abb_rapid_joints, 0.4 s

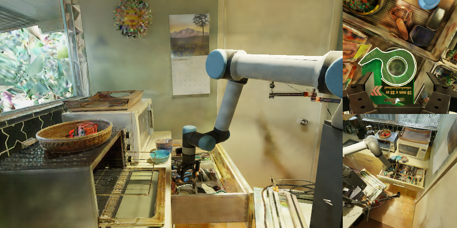R joints -225 -7 78 -163 -87 15, 561 -358 -99, 5 2 -100, -86 -50 -5, 62. Camera 512 642 496, 13 -97 -21, -99 -12 -4
MoveAbsJ [-225.1,-6.7,78.5,-162.8,-87.3,14.6], vmax, fine, tool0;
g_MoveTo 62.5;

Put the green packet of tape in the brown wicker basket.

MoveAbsJ [-225.4,-0.8,73.0,-163.3,-86.4,14.9], vmax, fine, tool0;
g_MoveTo 62.6;
